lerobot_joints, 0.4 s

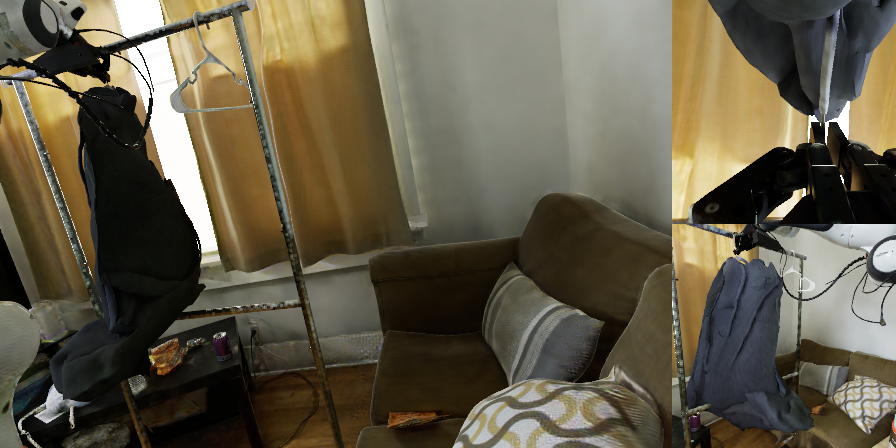R joints 34 7 -5 -66 -6 134 3, 664 352 1116, 78 36 -51, -44 90 -4, 7. Camera -173 -681 858, 86 45 -23, 40 -89 -21
{"j1.pos": 34.1, "j2.pos": 7.1, "j3.pos": -5.3, "j4.pos": -66.3, "j5.pos": -6.2, "j6.pos": 134.4, "j7.pos": 3.2, "grip.pos": 8}

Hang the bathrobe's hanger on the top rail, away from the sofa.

{"j1.pos": 34.5, "j2.pos": 5.8, "j3.pos": -5.7, "j4.pos": -68.4, "j5.pos": -4.8, "j6.pos": 134.7, "j7.pos": 2.1, "grip.pos": 0}
